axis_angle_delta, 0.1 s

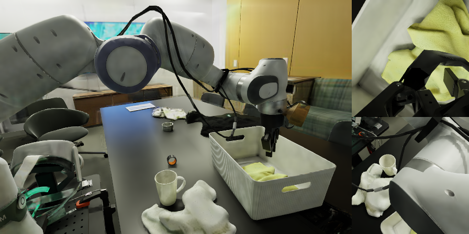R 822 -7 158, 13 1 -99, -90 -42 -12, 36. Camera 278 -429 508, 34 89 -30, 93 -37 -6

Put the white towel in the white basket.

position: -3.7 5.2 6.2; rotation: -0.09 0.51 -0.85 4.4; gripper: 3.6
